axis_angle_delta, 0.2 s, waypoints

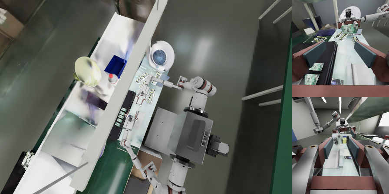R 438 -145 178, 0 100 1, 100 0 0, 41. L 467 -49 172, 12 -94 -32, -99 -8 -12, 69. Camera 292 60 1418, 8 -23 -97, -93 -36 0

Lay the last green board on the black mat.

right position: 0.0 0.0 0.0; rotation: 0.31 0.88 -0.35 0.3; gripper: 0.0
left position: -2.7 -4.2 1.5; rotation: -0.91 0.33 -0.27 15.2; gripper: 7.0
